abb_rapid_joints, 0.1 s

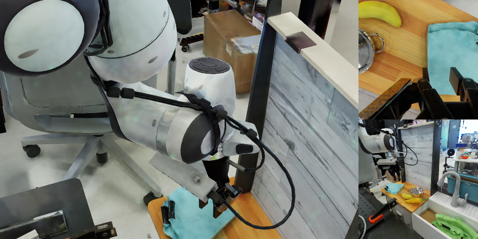R joints 8 46 8 -111 -25 157 10, 565 180 100, 3 -5 -100, -45 89 -6, 31. Camera 296 -405 886, 25 72 -65, 95 -33 0
MoveAbsJ [8.3,46.3,8.4,-111.5,-24.7,157.0,10.3], vmax, fine, tool0;
g_MoveTo 31.4;

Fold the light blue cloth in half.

MoveAbsJ [9.1,49.1,7.4,-108.5,-25.8,157.3,9.6], vmax, fine, tool0;
g_MoveTo 32.1;
